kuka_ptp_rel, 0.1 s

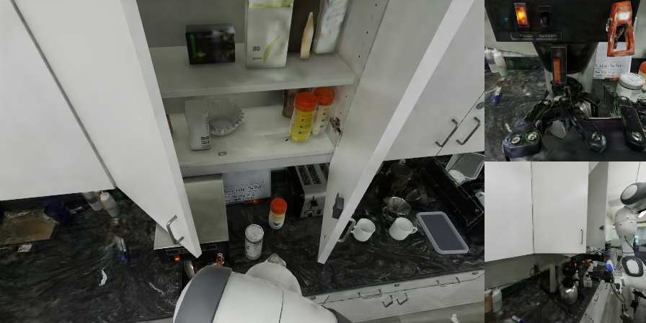R joints -26 32 14 -162 151 95 -14, 449 62 281, 93 30 -22, 30 -95 -2, 52. Camera 153 -60 1166, 70 6 -72, 9 -100 0

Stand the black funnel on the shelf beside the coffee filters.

PTP_REL {A1 -0.93, A2 -0.73, A3 2.16, A4 -1.12, A5 0.65, A6 -0.76, A7 -0.80}
GRIP(52.4)
